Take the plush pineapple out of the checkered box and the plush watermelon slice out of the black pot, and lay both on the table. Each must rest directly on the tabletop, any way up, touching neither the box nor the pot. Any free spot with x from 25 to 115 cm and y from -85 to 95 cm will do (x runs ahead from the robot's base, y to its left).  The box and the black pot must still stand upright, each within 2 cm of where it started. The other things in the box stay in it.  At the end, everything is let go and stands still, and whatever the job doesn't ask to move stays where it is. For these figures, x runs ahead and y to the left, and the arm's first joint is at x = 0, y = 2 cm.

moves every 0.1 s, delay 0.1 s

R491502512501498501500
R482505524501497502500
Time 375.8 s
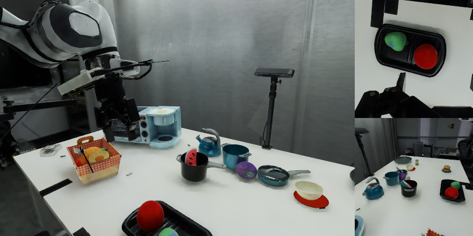C515 R462549372515597481418523553088e391449286

R479506529502496502500
R475507537502496502500
R473506542503496503500
R471506546503497503500
R479504536502498503500
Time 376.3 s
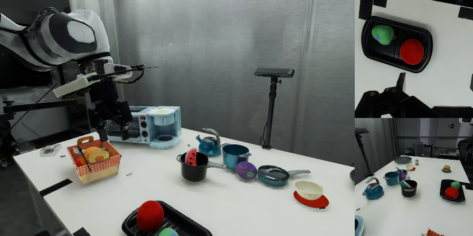C515 R453552382515598484414520547088e394449290

R479504537502498503500
R478505539503498503500
R473506544503497504500
R478504536502499503500
R477505537502498503500
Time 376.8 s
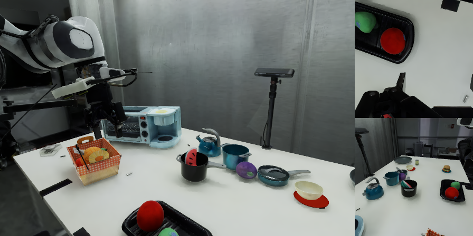C515 R446554392513598487411518543088e397448295

R476505540503498503500
R472506545503497504500
R478504536502499503500
R477505537502499504500
R476505539502498504500
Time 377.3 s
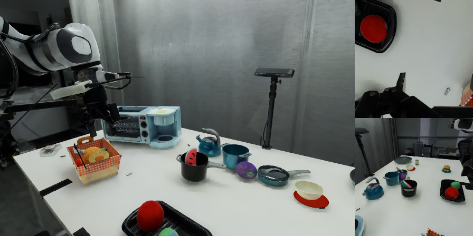C515 R437557404512599489409515538088e401448303

R471506544503497504500
R477504536502498503500
R476505537502498503500
R476505540502498503500
R473506545503497503500
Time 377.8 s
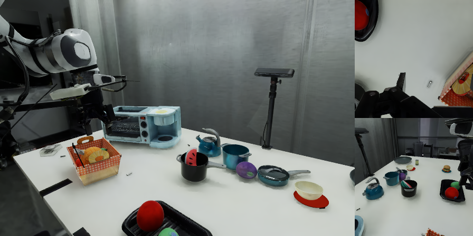C515 R428559415509599492406511533088e405448310

R479505536502498503500
R479506537502498502500
R479506540502498502500
R475506545502497502500
R480504537502498501500
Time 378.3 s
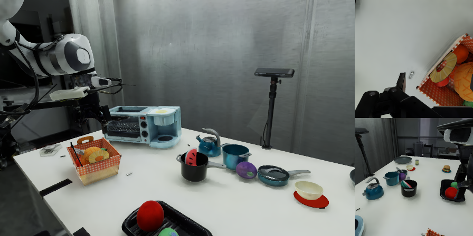C515 R420561426505600495405507529088e409450318

R480505538502497501500
R479506540502497501500
R475506545503496502500
R480505537502498501500
R481505536502498501500
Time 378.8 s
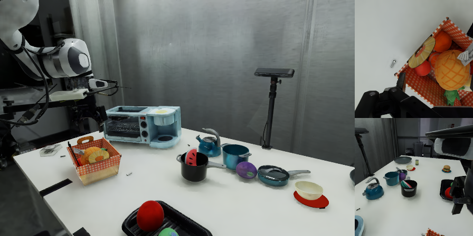C515 R412564437503600497403504524088e412453327

R483505534502498501500
R483504534
R484503532502499501500
R487502528
R490502524501499500500
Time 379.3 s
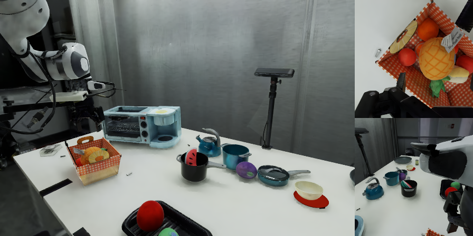C515 R405566446501600499402501520088e415457335

R492501521
R493500518
R494500516501500500500
R494499515
R494499514
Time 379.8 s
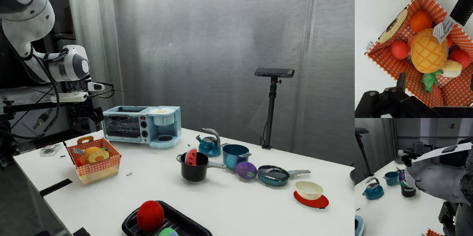C515 R402567451500600500402500518088e416459339

R495499514
R496499511
R498498509
R500498507
R500497506
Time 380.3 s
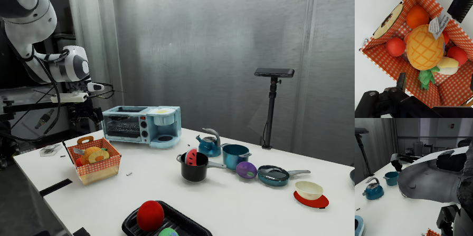C515 R401567453499600500402499518088e416460341

R500497506
R500497506
R500498504
R500499502
hold
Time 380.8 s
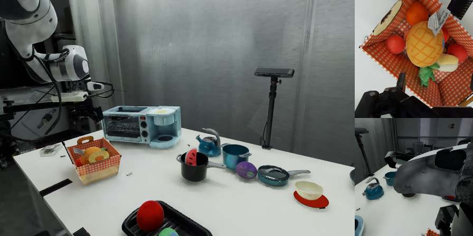C515 R401567455500600501402500519088e416461342

hold
hold
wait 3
R501514493
R502527487
R502534484500501500500
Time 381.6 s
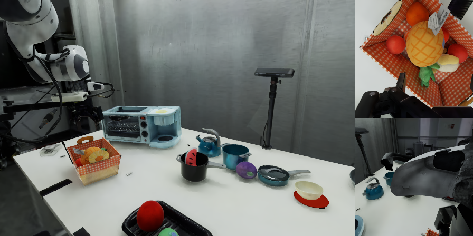C515 R401568454500600500402500519088e416461342

R503543485
R504547487502502500500
R505540490502502500500
R504541493503502500500
R503543496503501500500
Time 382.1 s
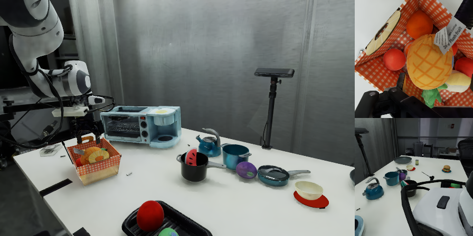C515 R401582450500600498402501520088e418464345

R502541498
R501538498
R500533499
R501528500
R501518500
